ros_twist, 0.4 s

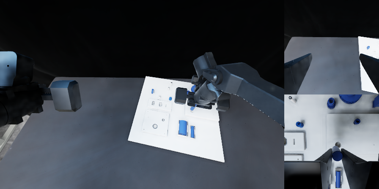R 426 -197 86, 25 -5 -97, -20 -98 0, 13. L 354 241 294, 80 -3 -60, -3 -100 1, 86. Camera 157 14 537, 58 2 -81, 1 -100 -2

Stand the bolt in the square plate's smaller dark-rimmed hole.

right_twist: {linear: {x: -0.081, y: 0.257, z: -0.033}, angular: {x: 0.02, y: 0.03, z: 0.00}}
right_gripper: {position: 0.007}
left_twist: {linear: {x: 0.000, y: 0.000, z: 0.000}, angular: {x: 0.00, y: 0.00, z: 0.00}}
left_gripper: {position: 0.086}
